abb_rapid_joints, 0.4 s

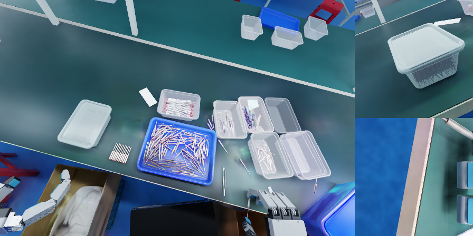R joints 75 -79 16 87 -107 -86 -74, 222 -272 18, 16 3 -99, -75 65 -10, 48, tips -99 -57 141, -115 -134 143, -75 -131 134, -49 -146 130. L joints -94 -52 -122 92 -102 -129 -27, 391 472 107, 94 -1 -35, -1 -100 1, 106, tips -104 46 145, -136 172 142, -106 187 141, -75 199 139. Camera 348 62 631, 41 -12 -90, -9 -99 10
T_ROB_R: MoveAbsJ [74.6,-78.8,15.6,86.9,-107.3,-86.3,-73.8], vmax, fine, tool0;
T_ROB_R: g_MoveTo 47.7;
T_ROB_R: Set_thumb [-98.6,-56.8,141.3];
T_ROB_R: Set_index [-114.5,-133.5,143.4];
T_ROB_R: Set_middle [-75.2,-130.7,133.7];
T_ROB_R: Set_ring [-49.0,-146.4,130.2];
T_ROB_L: MoveAbsJ [-94.2,-51.9,-122.3,92.0,-102.0,-129.0,-27.3], vmax, fine, tool0;
T_ROB_L: g_MoveTo 106.4;
T_ROB_L: Set_thumb [-103.8,45.5,144.6];
T_ROB_L: Set_index [-135.7,172.4,141.7];
T_ROB_L: Set_middle [-105.6,186.8,141.0];
T_ROB_L: Set_ring [-74.6,198.9,138.9];

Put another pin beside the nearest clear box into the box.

T_ROB_R: MoveAbsJ [72.0,-83.9,13.3,91.6,-110.3,-86.1,-82.9], vmax, fine, tool0;
T_ROB_R: g_MoveTo 46.2;
T_ROB_R: Set_thumb [-98.4,-56.8,141.3];
T_ROB_R: Set_middle [-75.6,-131.3,134.0];
T_ROB_R: Set_ring [-49.3,-147.0,130.5];
T_ROB_L: g_MoveTo 108.8;
T_ROB_L: Set_thumb [-103.5,46.0,144.5];
T_ROB_L: Set_index [-135.3,171.9,141.8];
T_ROB_L: Set_middle [-105.1,186.0,141.1];
T_ROB_L: Set_ring [-74.5,198.8,138.9];
